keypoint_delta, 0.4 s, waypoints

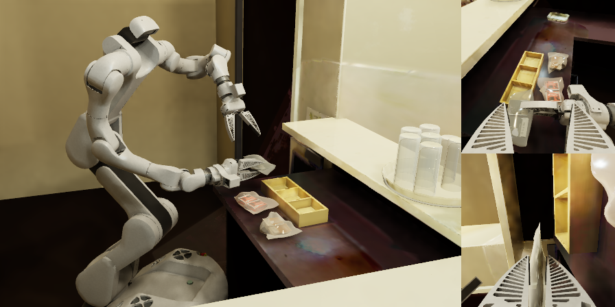R 119 757 1915, 87 3 50, -6 100 5, 31. L 62 626 1922, 37 77 -52, -82 1 -57, 119. Camera 870, 0 34 94, 100 0 0

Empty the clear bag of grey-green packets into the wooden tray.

R523503534516516470508504482 L498499498497499497504500502
